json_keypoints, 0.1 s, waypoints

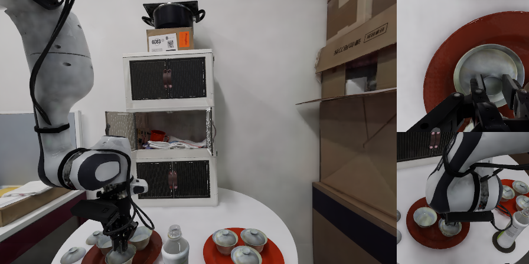R 396 42 81, 0 0 -100, -2 100 0, 26. Camera 25 -382 459, 92 37 -6, 37 -93 -4
{"arm": {"points": [396.5, 41.6, 200.9, 396.9, 19.1, 80.8, 396.0, 64.9, 81.0]}}

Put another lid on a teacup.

{"arm": {"points": [396.7, 40.4, 199.5, 396.6, 8.5, 79.3, 395.8, 73.9, 79.8]}}
